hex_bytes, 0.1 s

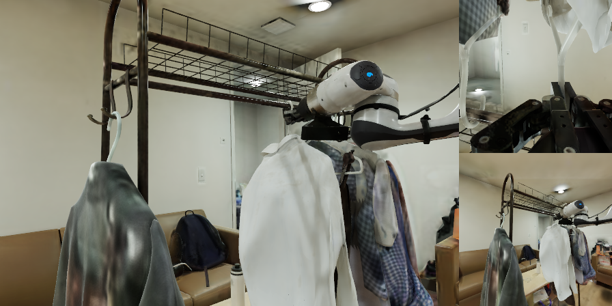R 197 -133 958, -29 14 95, -96 1 -29, 8. Camera 803, 0 -4 100, 100 2 0

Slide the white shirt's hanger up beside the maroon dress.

800800800800800800FF8
